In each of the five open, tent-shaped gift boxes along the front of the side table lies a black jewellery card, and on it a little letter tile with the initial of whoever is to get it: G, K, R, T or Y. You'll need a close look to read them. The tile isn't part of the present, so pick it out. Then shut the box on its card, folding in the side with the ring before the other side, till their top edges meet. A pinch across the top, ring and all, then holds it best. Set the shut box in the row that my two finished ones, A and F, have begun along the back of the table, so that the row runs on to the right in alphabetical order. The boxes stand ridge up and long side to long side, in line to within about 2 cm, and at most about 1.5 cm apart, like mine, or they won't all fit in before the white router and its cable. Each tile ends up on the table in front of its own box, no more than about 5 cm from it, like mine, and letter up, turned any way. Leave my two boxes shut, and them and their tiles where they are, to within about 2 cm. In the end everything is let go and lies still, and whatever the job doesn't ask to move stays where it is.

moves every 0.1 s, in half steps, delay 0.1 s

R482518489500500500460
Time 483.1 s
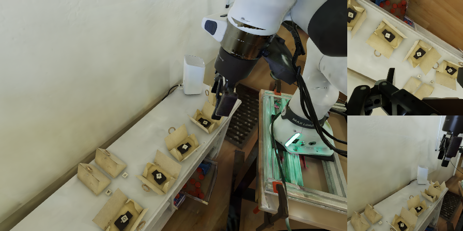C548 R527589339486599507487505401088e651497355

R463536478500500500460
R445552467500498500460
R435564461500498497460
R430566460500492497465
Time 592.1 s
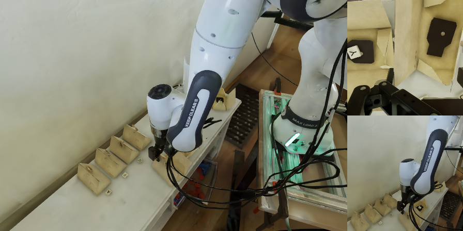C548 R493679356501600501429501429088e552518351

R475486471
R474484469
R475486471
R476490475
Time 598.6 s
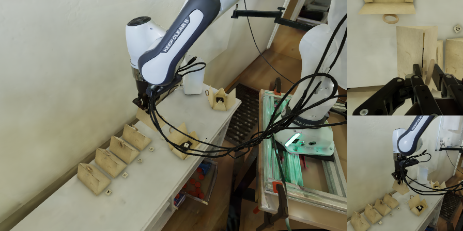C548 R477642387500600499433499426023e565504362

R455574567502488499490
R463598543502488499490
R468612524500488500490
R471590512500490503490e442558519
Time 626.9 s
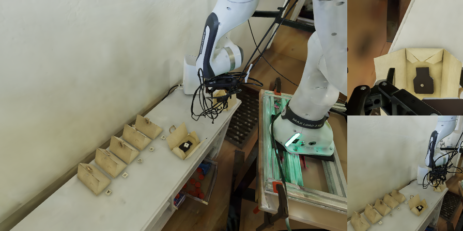C548 R565673434522597495405523521088e560510382

R534506495501492502500
R538508491501496504500
R537510489
R536510488499498506500
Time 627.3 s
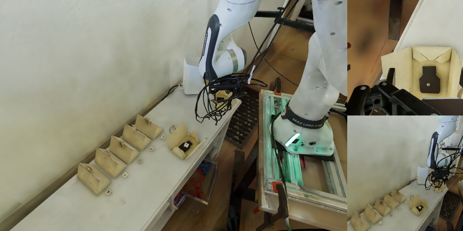C548 R569674434522597497404523518088e561511383

R532510489500498510500
R530510487500500513500
R526508488500500520500
R520506490501500524500
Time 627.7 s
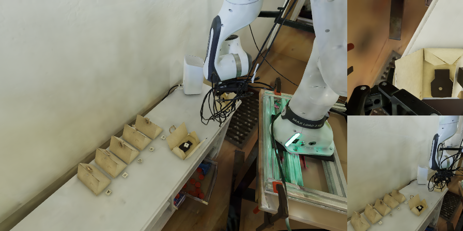C548 R575677433519598498404520518088e563511391

R508500494502500529500
R500496500502500529500
R491494504502500526500
R482496506502500523500e624508597
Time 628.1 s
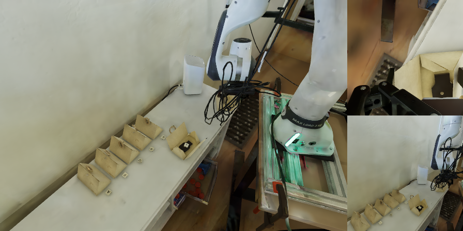C548 R578679431508600499402508518088e575511407

R476498505502500516500
R473504500501498512500
R460500497499496506500e492502499
R450494497498496501500
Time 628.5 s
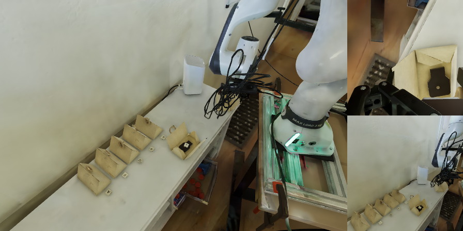C548 R577678433500600500402500520088e588512416

R446490501
R444484502
R445478504
R450478503
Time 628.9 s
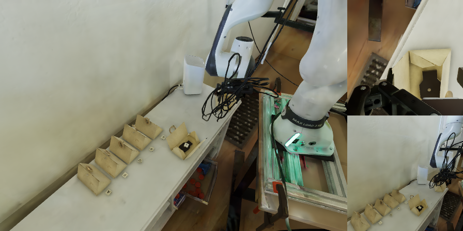C548 R572678433502600501401501516088e582511412

R454480505
R455484504
R470488517
R483490528
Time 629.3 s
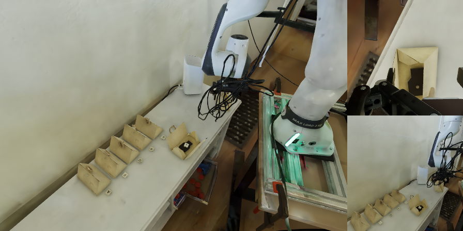C548 R567677434501600501401501517088e577510406

R494490532
R496492525
R494492519
R491492514
